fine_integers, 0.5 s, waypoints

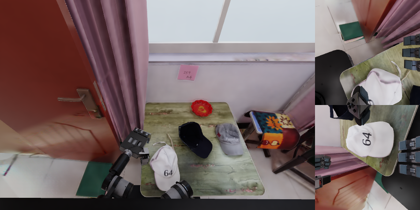R 238 -84 151, 92 31 -23, 38 -63 68, 103, tips -112 -46 142, -151 -162 133, -126 -183 133, -100 -202 126. L 399 94 244, -26 14 -96, 93 31 -20, 114, tips -111 41 144, -162 175 127, -136 197 129, -110 216 121. Base. Camera 43 -2 1088, 66 1 -75, 1 -100 0
23787,-8353,15147,19405,11864,17462,10320,-11165,-4566,14205,-15073,-16156,13343,-12593,-18299,13333,-10028,-20245,12554,39865,9424,24364,-16938,-22912,618,11400,-11101,4133,14420,-16215,17535,12726,-13608,19695,12927,-10960,21594,12124,0,0,0

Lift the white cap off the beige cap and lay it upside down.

23394,-7928,14745,19358,11802,17529,10294,-11164,-4597,14192,-15054,-16133,13349,-12609,-18317,13321,-10005,-20215,12562,39865,9432,24372,-16913,-22926,606,11400,-11086,4105,14431,-16261,17586,12707,-13532,19607,12976,-10941,21571,12136,0,0,-2
